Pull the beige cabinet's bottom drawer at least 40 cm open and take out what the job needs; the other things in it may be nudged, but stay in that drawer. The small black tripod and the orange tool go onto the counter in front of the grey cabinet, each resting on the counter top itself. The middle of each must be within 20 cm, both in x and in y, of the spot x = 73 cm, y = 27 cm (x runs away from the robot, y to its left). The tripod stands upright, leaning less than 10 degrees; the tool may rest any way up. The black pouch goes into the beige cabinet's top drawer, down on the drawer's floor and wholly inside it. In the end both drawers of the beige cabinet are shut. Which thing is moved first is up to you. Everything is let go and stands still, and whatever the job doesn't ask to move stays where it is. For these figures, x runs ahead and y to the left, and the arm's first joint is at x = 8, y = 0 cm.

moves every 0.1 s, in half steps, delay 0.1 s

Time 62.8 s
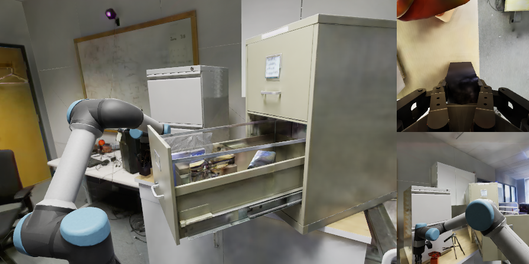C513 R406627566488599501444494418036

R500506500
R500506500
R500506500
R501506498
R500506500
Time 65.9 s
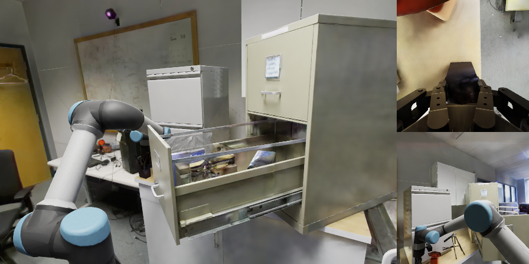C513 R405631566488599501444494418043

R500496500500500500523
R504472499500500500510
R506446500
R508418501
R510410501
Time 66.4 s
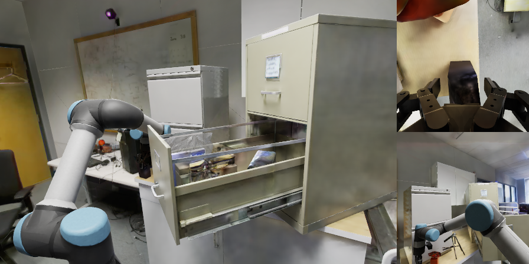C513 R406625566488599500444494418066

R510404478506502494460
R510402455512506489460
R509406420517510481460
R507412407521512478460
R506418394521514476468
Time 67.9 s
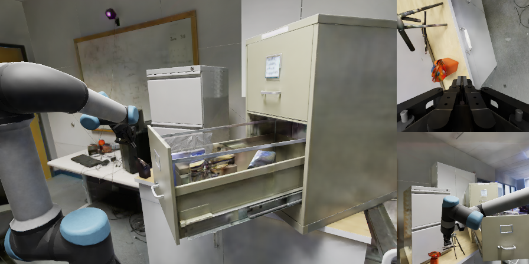C513 R409572506538586535436551443001

R505422391521512476499
R503422391521512476499
R503422391519514475499
R504432406517512481499
R504444423514510484499
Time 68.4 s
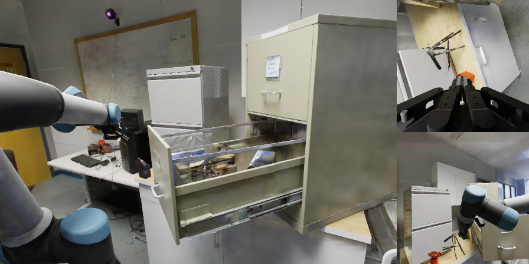C513 R410555482557571542442570459001

R503470456508504490499
R500486481504502495499
hold
hold
hold
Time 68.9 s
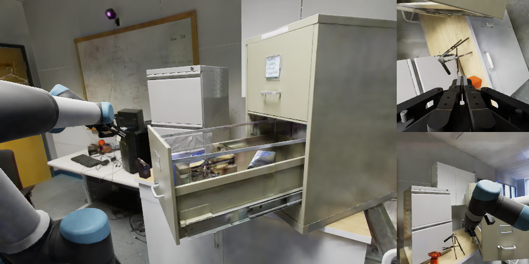C513 R410552477560567543444574462001

hold
R547494457498516493499
R638482362493548476499
R700474272491574461499
R642478327494554470499
R581486380495536479499
R527494454498514493499
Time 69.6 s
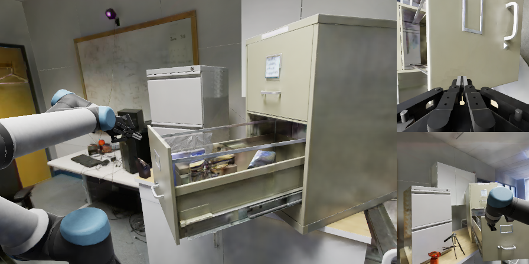C513 R437548445582555515448583478001

R521496465500512494499
hold
hold
hold
hold
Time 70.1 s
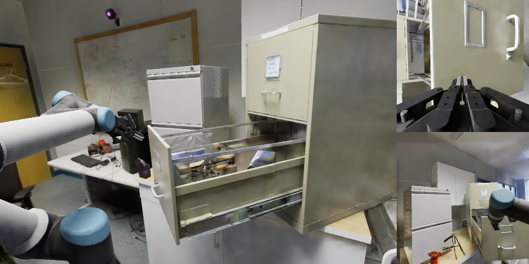C513 R440547441584553510449584480001

R511502504497500501499
R523502508
R519502507
R515502505
R515502505
R519502507
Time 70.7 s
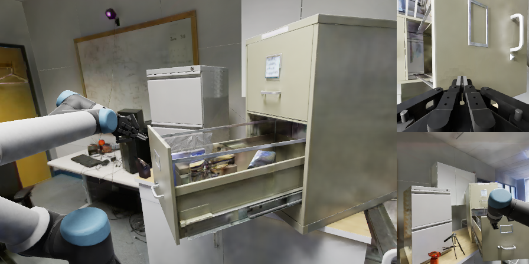C513 R443548442584553510449584480001

R516502508
R513502507
R513502507
R514502507
R518502509
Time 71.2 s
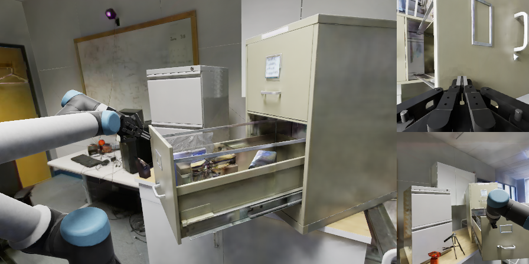C513 R447548443584553510449584480001

R522502510
R526502511
R529502513
R531502513
R531502513
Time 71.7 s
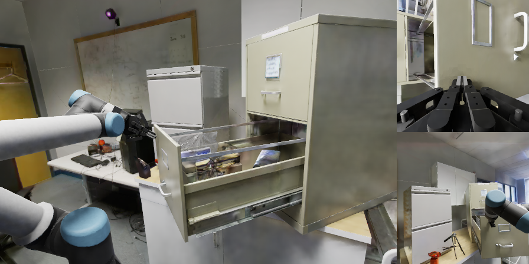C513 R452547445584553510449584480001

R531502513
R531502513
R531502513
R531502513
R528502512
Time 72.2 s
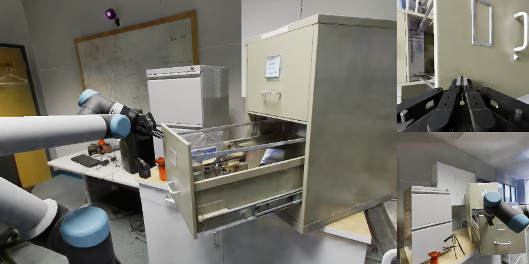C513 R459547448584553510449584480001

R529502513
R529502513
R533502514
R531502513
R533500516
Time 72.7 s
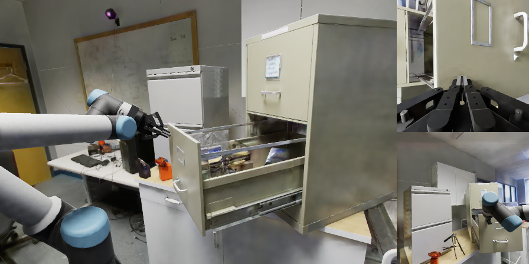C513 R466548451584553510449584480001

R531500515
R533500516
R529500513
R529500513
R529500513
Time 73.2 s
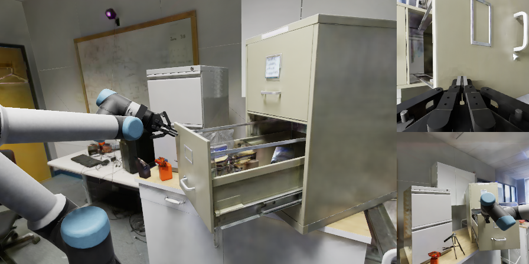C513 R472548453584553510449584480001

R533500514
R533500514
R533500514
R531500513
R533500514
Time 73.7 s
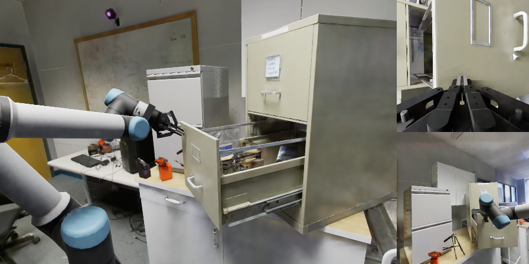C513 R479548456584553510449584480001

R529500513
R529500514
R529498514
R533498516
R533498514
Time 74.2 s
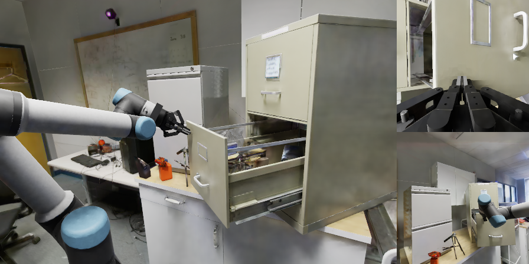C513 R486548459584554510449584479001

R533498514
R533498514
R533498514
R529500513
R529500513
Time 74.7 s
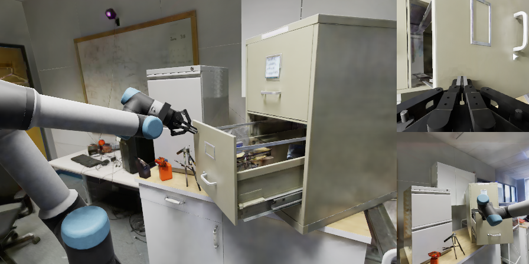C513 R492548461584554510449584480001

R531498513
R533498514
R533498514
R533498514
R533498516
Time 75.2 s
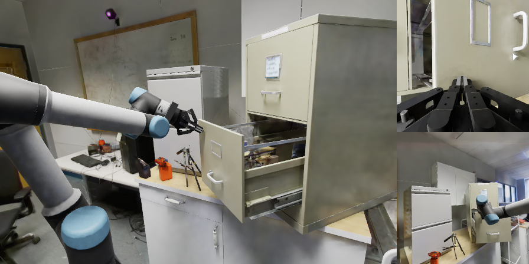C513 R499548464584554510449584479001

R533498516
R529498513
R529498513
R531498513
R533498514
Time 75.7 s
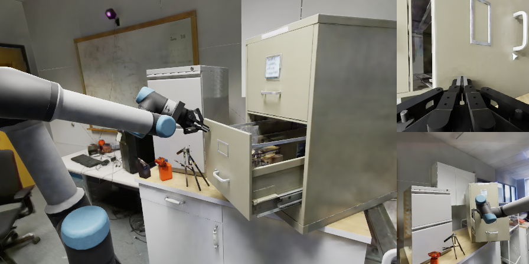C513 R505548466584554510449583479001

R535498515
R533498514
R535498515
R533500514
R529500513
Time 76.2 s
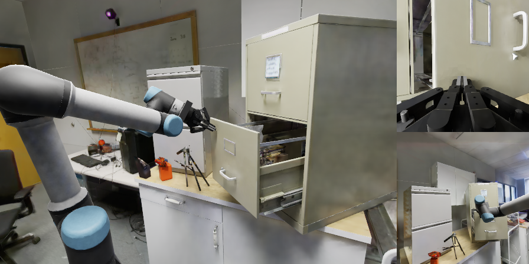C513 R512548469584554510449584480001

R529500513
R531498513
R535498515
R533498514
R533498514
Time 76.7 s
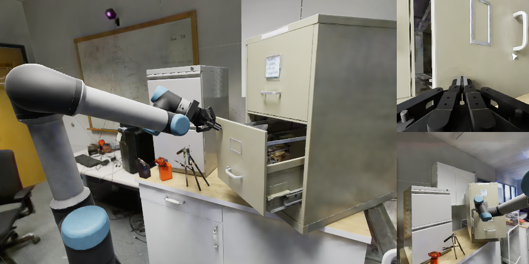C513 R519548472584554510449583479001

R533498516
R534498516
R531498513
R529500513
R529500513
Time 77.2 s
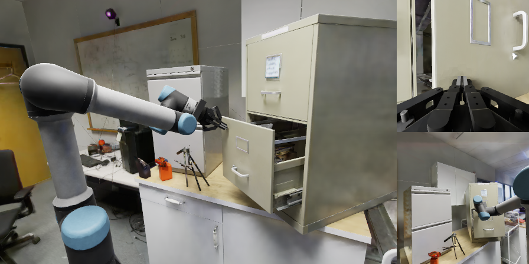C513 R525548475584554510449583479001

R533500514
R535498515
R535500515
R535500515
R533500514
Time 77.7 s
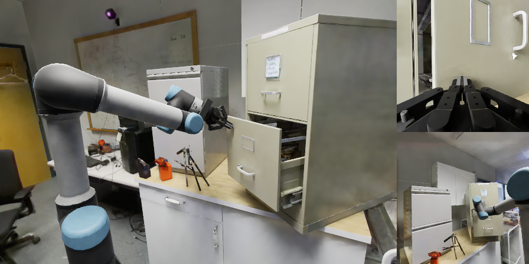C513 R532548477584554510449584480001

R529498513
R529500513
R531500513
R535500515
R535500515
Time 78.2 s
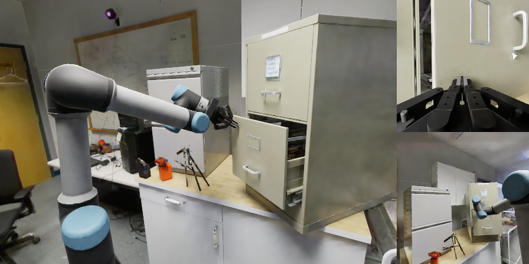C513 R539548480584554510449584480001

R533500514
R533500514
R533500514
R531500513
R528500512
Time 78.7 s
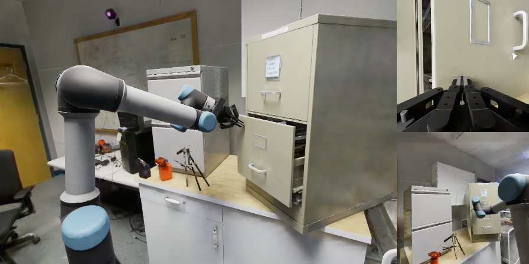C513 R546548482584554510449584480001

R526500511
R524500511
R522500510
R520500509
R518500509
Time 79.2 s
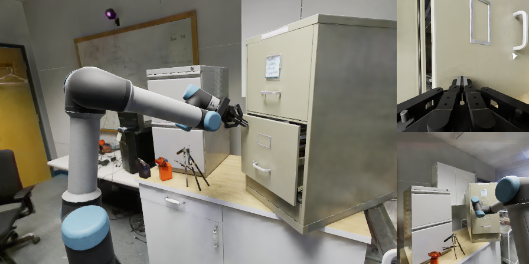C513 R550548484584554510449584480001

R516500508
R514500507
R514500507
R513500507
R513500507
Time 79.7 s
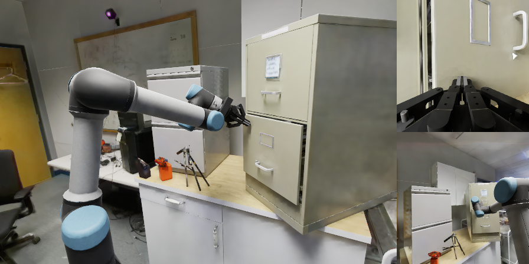C513 R553548485584554510449584480001

R511500506
R511500506
R509500505
R509500505
R509500505
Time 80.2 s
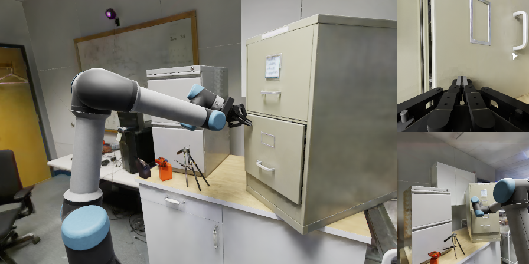C513 R555548486584554510449584480001

R509500505
R509500505
R509500505
R509500505
R509500505
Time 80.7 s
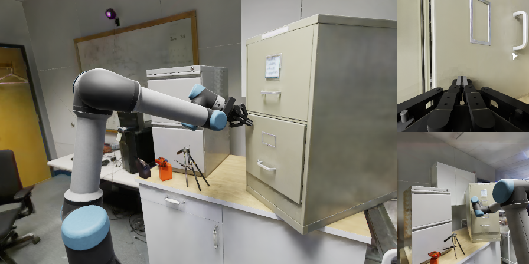C513 R556548486584554510449584480001

R507500505
R507500505
R507500505
R509500505
R507500505
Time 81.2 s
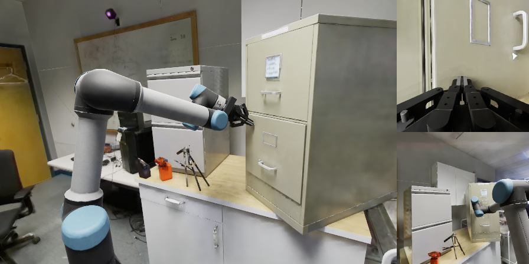C513 R557548487584554509449584480001

R503500503
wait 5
R503500503
R505500504
R507500505
R506500502
R506500502
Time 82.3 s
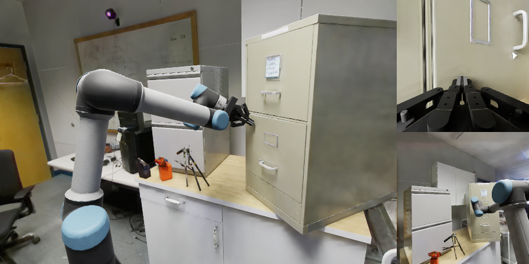C513 R558548487584554510449584480001

R506500502
R506500502
R506500502
R504500501
R504500501
R504500501
R504500501
hold
R500500500
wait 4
R484486492
R465472485
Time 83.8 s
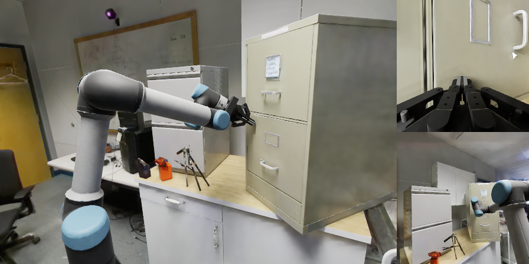C513 R558548488584554510449583479001

R447446469496502505540
R443432458492504510540
R449414441488506517540
R457406436486506522540
R483398428482508526540
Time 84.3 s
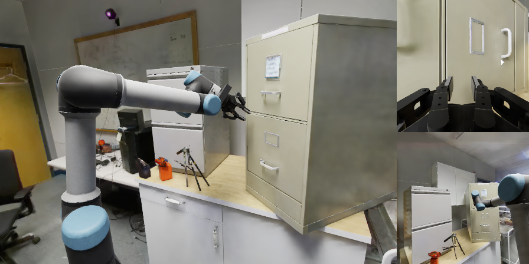C513 R548533478578562504440576475042

R501398426482508527540
R526400426482508527531
R536404428482508527518
R540420440484506522505
R534436451487506519500
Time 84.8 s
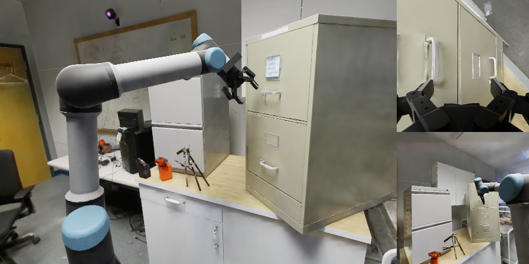C513 R552512462562577489424557469085

R518466473492504510500
R508486488
hold
hold
hold
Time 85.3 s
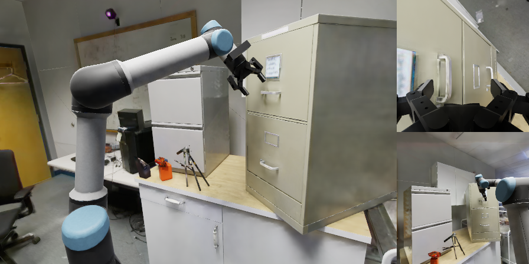C513 R555508459559580486421553469085

R505510498
R512520496
R517528493
R515522495
R517524495
R516526497
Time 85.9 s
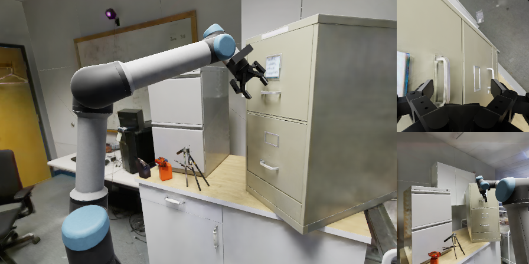C513 R557512458559579486421553469085

R518532496
R514526496502498501500
R511522498
R509520499
R506520500
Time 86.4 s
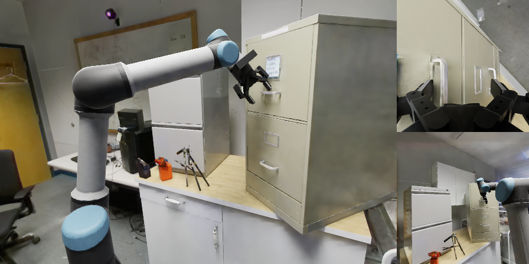C513 R561517458559580487421553469085

R506522502
R504520501
R504520501
R502514501
R500508500
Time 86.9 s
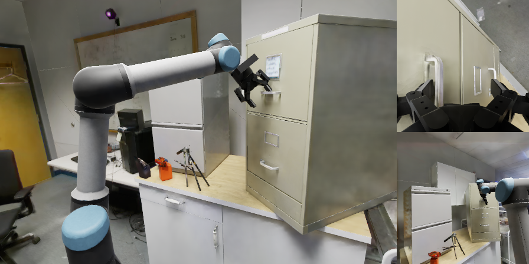C513 R562520458559580487421553469085

R496504499
R492504497
R489502496
R485500495
R479498493
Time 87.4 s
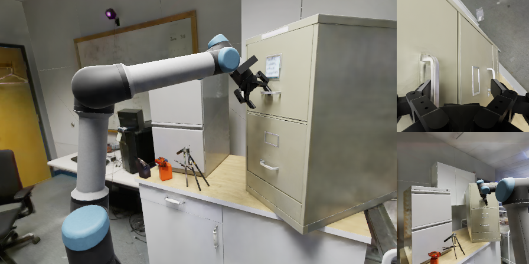C513 R561521457559580487421553469085

R475498491
R470498489
R467498486
R465498485
R465498485
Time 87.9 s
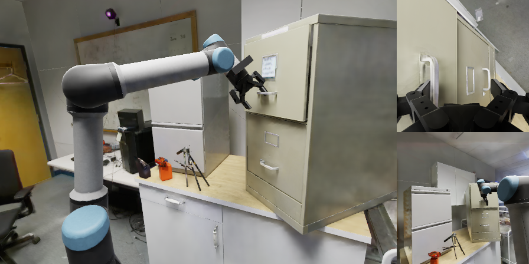C513 R555521455559580487421553469085

R464496487
R462496487
R464496487
R464498487
R474498491
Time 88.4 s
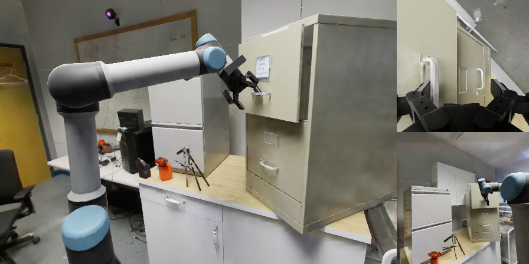C513 R548521452559580487421553469085

R474498491
R472498490
R465498485
R463498485
R463498485
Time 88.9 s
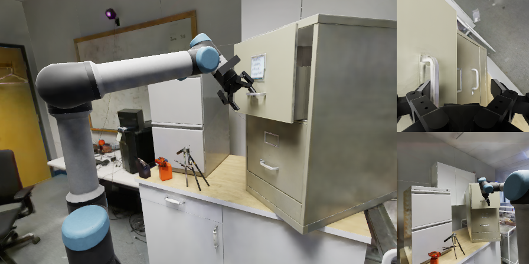C513 R542521450559580487421553469085

R462498487
R464498487
R464498487
R474498491
R472498490
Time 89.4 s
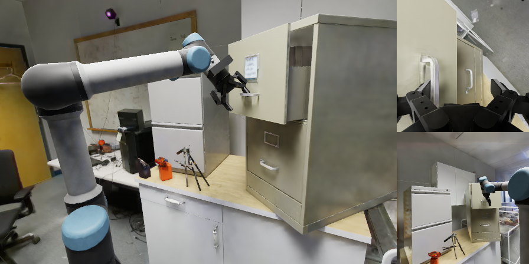C513 R536521448559580487421553469085

R470498489
R462500487
R464500487
R464500487
R464500487
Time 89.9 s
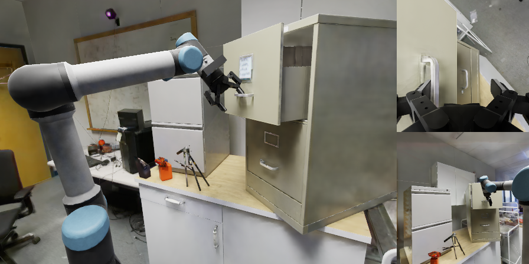C513 R530521445559580487421553469085

R463500485
R463500485
R472500490
R474500491
R472500490
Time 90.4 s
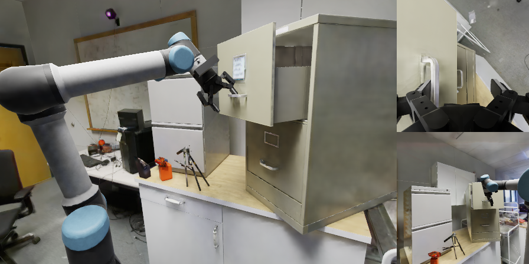C513 R524521443559580487421553469085

R464500487
R462500487
R462500487
R462500487
R464500487
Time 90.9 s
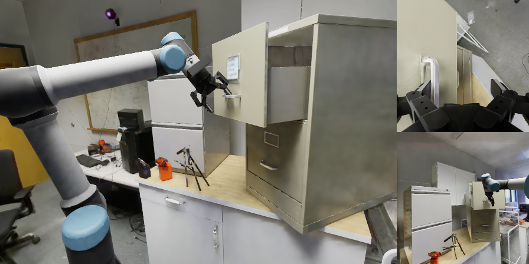C513 R517520440559580487421553469085

R464500487
R474500491
R474500491
R472500490
R463502485
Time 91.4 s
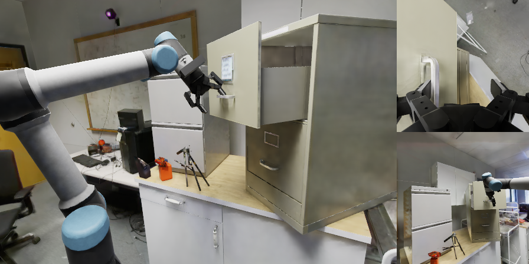C513 R511520438559580487421553469085

R463502485
R463500485
R464500487
R464502487
R464502487
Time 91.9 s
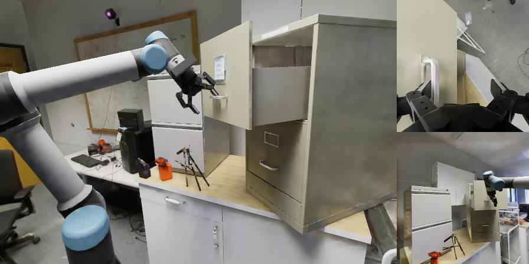C513 R504520435559580487421553469085

R474502491
R474502491
R472502490
R465502485
R465502485
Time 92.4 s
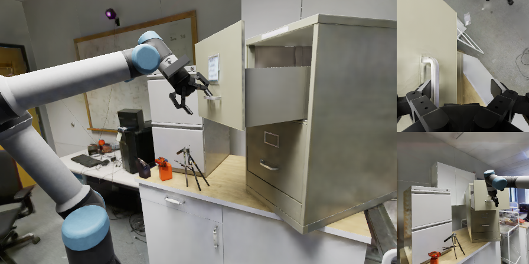C513 R499520433559580487421553469085

R465502485
R462502487
R462502487
R464502487
R475502491
